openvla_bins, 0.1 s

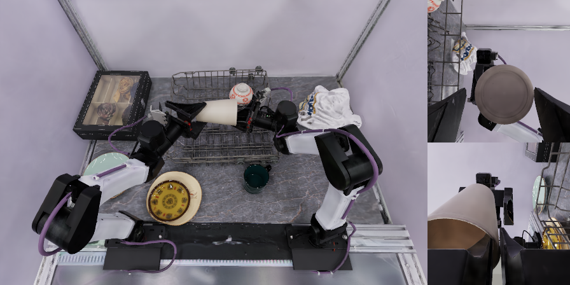R 48 -81 786, -94 -29 16, 0 49 87, 7. L -40 -95 757, 56 -72 41, -2 -51 -86, 84. Camera 853, -3 -49 -87

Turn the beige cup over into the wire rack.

128 128 128 128 128 128 0 128 128 128 128 128 128 254
